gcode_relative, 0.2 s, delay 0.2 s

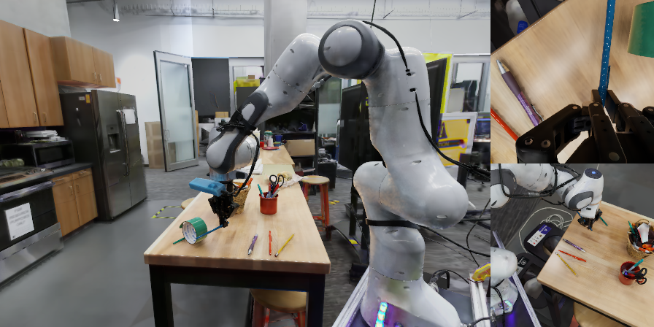R 515 53 62, 1 0 -100, 100 -1 1, 10. Camera -63 636 440, 62 -76 -19, -78 -63 -1

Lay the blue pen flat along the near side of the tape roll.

G91 G1 X0.2 Y0.4 Z0.1 A0.0 B0.0 C0.0 S0.0
